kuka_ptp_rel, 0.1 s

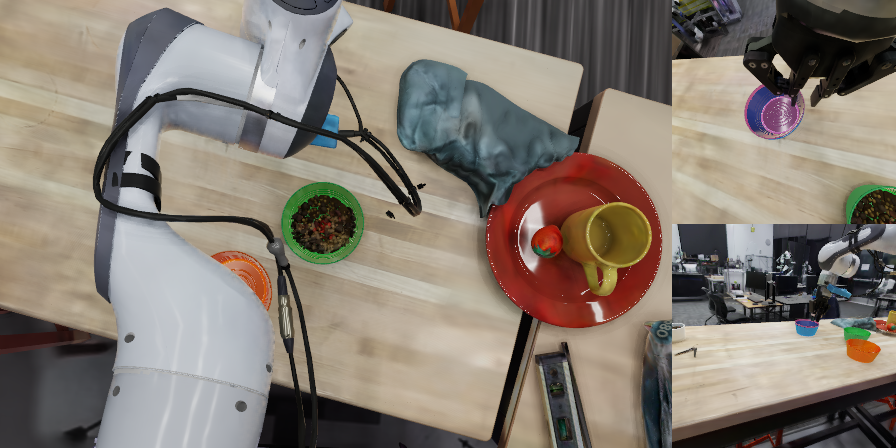R joints -5 24 -2 -88 14 110 -10, 677 -20 66, 0 23 -97, -2 -97 -23, 32. Camera 455 -133 823, 5 0 -100, 5 -100 0

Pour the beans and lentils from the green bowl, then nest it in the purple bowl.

PTP_REL {A1 0.04, A2 -0.04, A3 -0.06, A4 -0.01, A5 0.03, A6 -0.03, A7 -0.02}
GRIP(32.4)
